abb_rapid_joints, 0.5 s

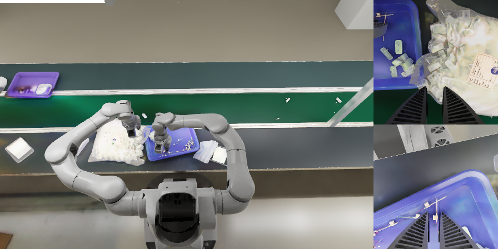R joints 21 -3 -115 -78 6 4 66, 437 100 23, -1 0 -100, 21 98 0, 18. L joints -16 70 87 -114 22 -34 -78, 522 273 159, 28 5 -96, -20 98 0, 29. Camera -183 -16 1326, 53 -2 -85, -2 -100 1
T_ROB_R: MoveAbsJ [21.4,-2.9,-114.8,-78.1,5.7,3.7,66.0], vmax, fine, tool0;
T_ROB_R: g_MoveTo 18.4;
T_ROB_L: MoveAbsJ [-15.8,70.3,86.9,-114.0,22.4,-33.5,-77.9], vmax, fine, tool0;
T_ROB_L: g_MoveTo 29.4;

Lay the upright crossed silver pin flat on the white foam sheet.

T_ROB_R: MoveAbsJ [24.4,-0.8,-119.0,-77.2,9.4,4.4,62.7], vmax, fine, tool0;
T_ROB_R: g_MoveTo 18.7;
T_ROB_L: g_MoveTo 29.3;
